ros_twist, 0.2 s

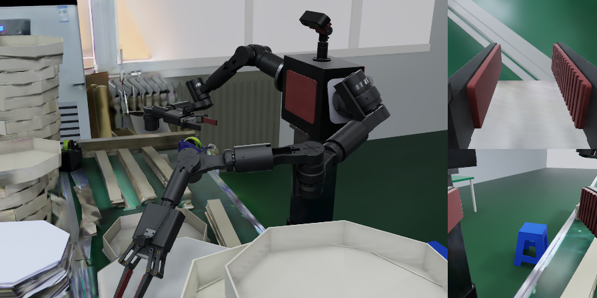R 337 -152 317, -47 89 0, 89 47 -1, 84. L 814 710 220, 55 50 -67, 68 -74 1, 40. Camera 938 1678 920, -32 -88 -34, -94 34 0

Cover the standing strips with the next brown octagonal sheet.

right_twist: {linear: {x: 0.000, y: 0.000, z: 0.000}, angular: {x: 0.00, y: 0.00, z: 0.00}}
right_gripper: {position: 0.085}
left_twist: {linear: {x: 0.000, y: 0.005, z: -0.008}, angular: {x: 0.01, y: 0.00, z: -0.01}}
left_gripper: {position: 0.042}
